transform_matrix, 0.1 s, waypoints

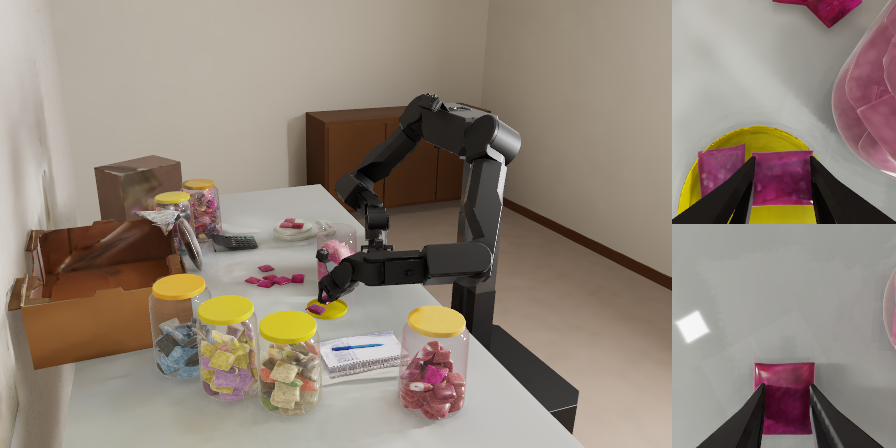R 280 57 14, 15 44 -89, 94 -35 -1, 32. L 485 168 26, 29 -56 -78, -88 -47 0, 40. Camera 981 1630 809, -32 -88 -34, -94 34 0
right matrix: 0.313 0.938 0.152 0.280 0.829 -0.348 0.437 0.057 0.463 -0.011 -0.886 0.014; gripper: 0.032
left matrix: 0.365 -0.884 0.292 0.485 -0.685 -0.468 -0.559 0.168 0.630 0.004 -0.776 0.026; gripper: 0.040

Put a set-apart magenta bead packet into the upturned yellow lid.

right matrix: 0.319 0.934 0.160 0.280 0.823 -0.357 0.442 0.057 0.470 -0.010 -0.882 0.016; gripper: 0.054
left matrix: 0.360 -0.885 0.296 0.485 -0.687 -0.466 -0.558 0.168 0.631 -0.002 -0.776 0.026; gripper: 0.052
